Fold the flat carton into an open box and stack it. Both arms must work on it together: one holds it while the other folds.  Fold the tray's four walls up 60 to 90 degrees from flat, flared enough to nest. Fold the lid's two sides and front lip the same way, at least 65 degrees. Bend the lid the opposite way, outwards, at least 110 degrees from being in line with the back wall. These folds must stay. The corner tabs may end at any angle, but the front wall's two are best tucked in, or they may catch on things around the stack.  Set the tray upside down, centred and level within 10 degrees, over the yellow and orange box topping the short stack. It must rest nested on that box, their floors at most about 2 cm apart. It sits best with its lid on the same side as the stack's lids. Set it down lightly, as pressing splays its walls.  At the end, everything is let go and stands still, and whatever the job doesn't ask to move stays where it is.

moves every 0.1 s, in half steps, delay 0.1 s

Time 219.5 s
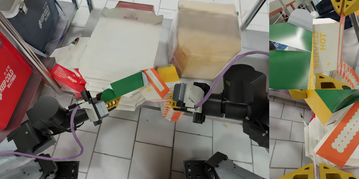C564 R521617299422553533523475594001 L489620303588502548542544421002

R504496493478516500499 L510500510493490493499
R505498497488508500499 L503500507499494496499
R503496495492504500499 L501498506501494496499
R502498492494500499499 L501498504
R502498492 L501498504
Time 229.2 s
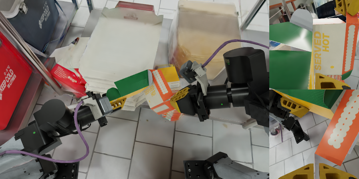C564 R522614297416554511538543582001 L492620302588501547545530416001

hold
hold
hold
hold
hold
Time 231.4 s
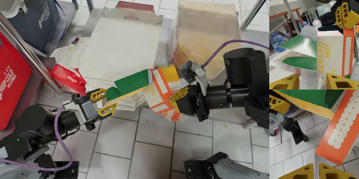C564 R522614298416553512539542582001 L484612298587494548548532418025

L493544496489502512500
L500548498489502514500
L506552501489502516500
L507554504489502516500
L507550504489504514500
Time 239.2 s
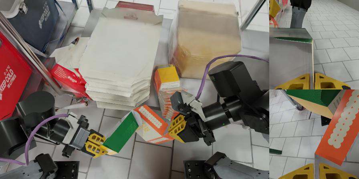C564 R520616277418552477501541591001 L480617265593520468468496405001

hold
hold
hold
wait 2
L502500500502500500526
L502500500502500500526
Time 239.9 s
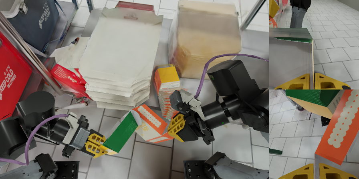C564 R520616277418552476500542591001 L480617265593520468468497405009

L502500502500500500517
L502504502
L502506502
L502506500
L491504506
L480500510
L465498511
L458496504495504503500
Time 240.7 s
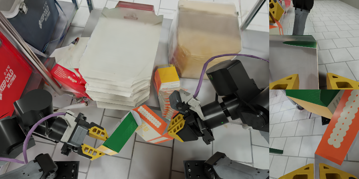C564 R520617277419553476501543590001 L478616268594519472472500404026

L463498493493508503500
L466504487493510505500
L468506485491510504500
L472506488491510504500
L474506487489510506500
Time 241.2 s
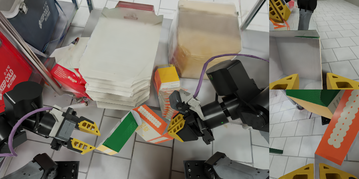C564 R520617277419553476501543590001 L472614270595519474473503404026

L481508484489510506500
L482508486487510505500
L482510490485508505500
L481508492485508505500
L484506489485508503500
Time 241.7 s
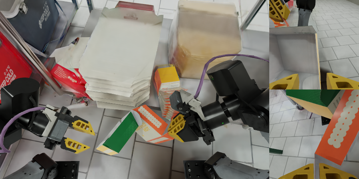C564 R520616277419553476501542591001 L469614270594520473472504404026

L489506484485508503500
L491506482485508503500
L493506484485506503500
L495504487485506501500
L495504487485506501500
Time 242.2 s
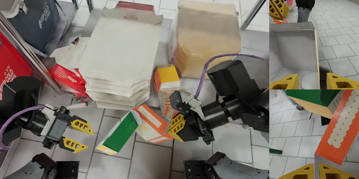C564 R520616277418553476501542591001 L469614270594520472470503405026

L496504491487506502500
L497506493489504502500
L499504496493502503500
hold
hold
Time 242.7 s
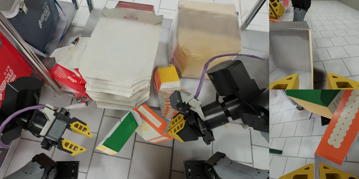C564 R520616277418553476501542591001 L468614268593519468468498405026

hold
hold
hold
R502506502499504494499 L493498507502498500500
R502512502496508489499 L484496511502494502500
R504524509492518478499 L477496522501490504500
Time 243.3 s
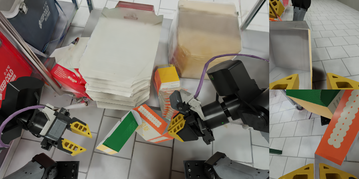C564 R520617278419554477503542591001 L467614270593520470470498405026

R504534509488526467499 L473498525501486506500
R505540513487532463499 L478502528498486508500
R507542518485538460499 L482504529498486508500
R505544524485542460499 L494504531496486507500
R505544525484544460499 L501506535498484510500
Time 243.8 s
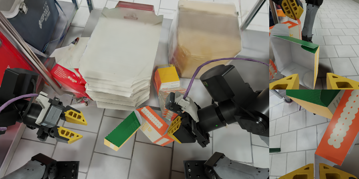C564 R520623278429568484526547585001 L465613278595523480480496402026

R502544529481546462499 L510506541498484510500
R500546531481548462499 L516506552500480512500
R498546528479550463499 L523506560502478513496
R499544524478550465499 L526506562502478511500
R501542525478552469499 L530506563502478511500
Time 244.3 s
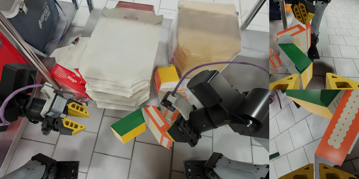C564 R520629280441580492555547569001 L467614284595527486488491401023

R501542525477554471499 L530508565500476510500
R502542523477554471499 L531508567500476510500
R500544520475554473499 L531508567500476508500
R500544520475554475499 L531506567500478508500
R500542520475554475499 L530504565500478508500
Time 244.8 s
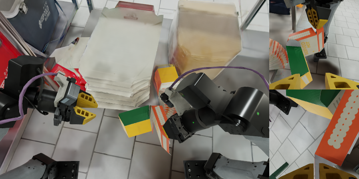C564 R519634283449586496578547541001 L473615293594532493497486401023

R500538518474554478499 L526500564503478507500
R500536518474554478499 L520494563505478505500
R503534517473554480499 L516490562505478505495
R503532517473554482499 L516490562505480505495
R505530517473556484499 L514492562503480505500
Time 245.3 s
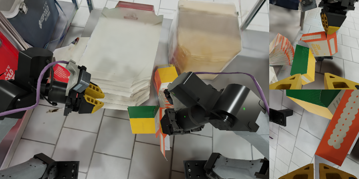C564 R518637286454589497589546508001 L477616301593536499506481402018

R507530518473556484499 L514494562503480505500
R507528518470556486499 L512494562503480505500
R508526522470556488499 L512492562505480503500
R508524520469556490499 L512492562505480503500
R509520518469554492499 L510494561505480503500
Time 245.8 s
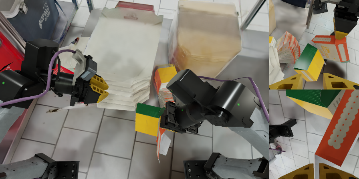C564 R518638288456590498587543476001 L479617308592539502512477403018

R507518516468552496499 L510492561504480503500
R507514514466552497499 L510492563504480503500
R506510511465552501499 L509492565504480503495
R506504511464550505499 L509494567505480503495
R508500510464550507499 L507494567505480503500
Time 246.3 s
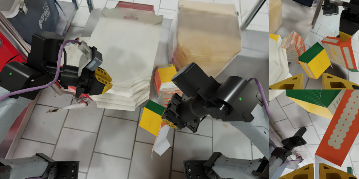C564 R520638293453588499571537440001 L482617316591542506519473406014

R510496510464548509499 L507494567505480503500
R511490508465546513499 L505494568505480503500
R513484507466546516499 L505496568503480505500
R515478505467546520499 L505498568503480505500
R518472504469544522499 L507500569503480505500
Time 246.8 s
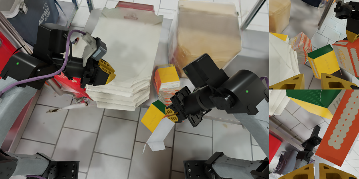C564 R523635298446584500546529416001 L484617325589544510525471408014

R520470504471544525499 L505504568501480504500
R517468505470542527499 L504504570501480504500
R519466508470542529499 L506504573501478504500
R520464510472540529499 L508504573501480506500
R524462515475540532499 L509508575499480506500
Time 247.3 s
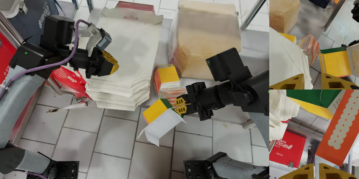C564 R529629302434575508513522403001 L486619334587546514531468410014

R527458516479540533499 L513510578499480506500
R534454525483540533499 L517522579493480507500
R536452534485540534499 L522526584490480508500
R540458547488536528499 L529530581488480510500
R540464553491532525499 L536534576486480509500
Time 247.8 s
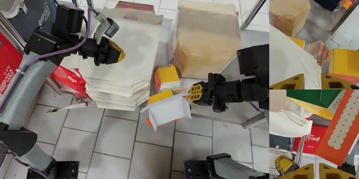C564 R539622310427564525480515403001 L491621347586549517537465414014

R526476544492520519499 L527530558486482509500
R524488552489516514499 L535532548486484507500
R526492556491512513499 L542532543486486507500
R524494554492512511499 L539530538488488508500
R521500549492506511499 L540532536489488506500
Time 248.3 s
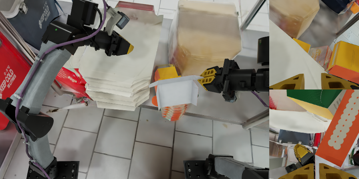C564 R547619321428560535464511407001 L499625356584552516541458419014

R512498543494502509499 L535534531489488506500
R512498541496500509499 L531528527491488506500
R509500535496500509499 L529524526493488507500
R507500528496498507499 L526522524495488505500
R502498523498498508499 L518522522495490505500
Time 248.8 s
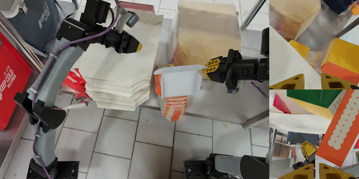C564 R551620329428559537460508409001 L505628359583553514543454423014

R500500520499496506499 L514524521497490505500
R502502519498496508499 L516522524499490506500
R502502521496496507499 L516524522499490506500
R504502523496496507499 L518522522499490506500
R500502518499496506499 L516522520499490506500
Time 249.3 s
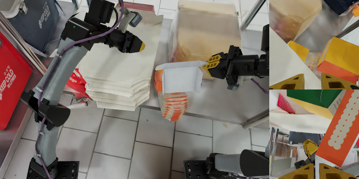C564 R552620332428559537460507409001 L507630360583554514544452424014

R500502512499496506499 L512518521501490504500
R497500505499496506499 L509518518501492504500
R497500505497496505499 L507516518501492504500
R497500505497496505499 L505516517501492504500
R497500504497496505499 L504516519501492504500
